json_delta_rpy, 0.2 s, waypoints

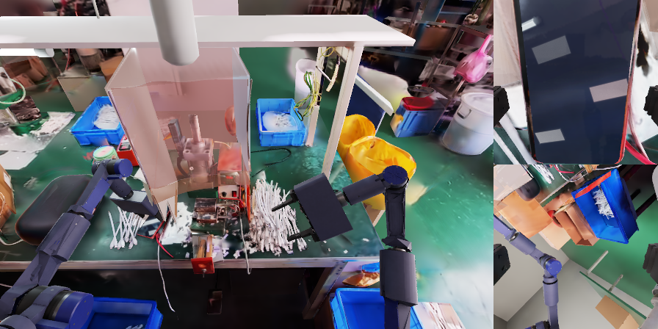R 436 -105 266, -10 86 -49, -55 -46 -69, 81. L 624 355 43, 9 -23 -97, -31 -93 19, 82. Base. Camera 87 0 793, 74 -1 -67, -2 -100 0

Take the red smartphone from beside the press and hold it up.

{"right": {"position": {"x": -0.1, "y": 0.0, "z": 0.0}, "rotation": {"roll": 0.1, "pitch": 0.1, "yaw": 0.0}, "grip": 1.00}, "left": {"position": {"x": 0.2, "y": -0.8, "z": -2.1}, "rotation": {"roll": 0.0, "pitch": -0.1, "yaw": 0.0}}}
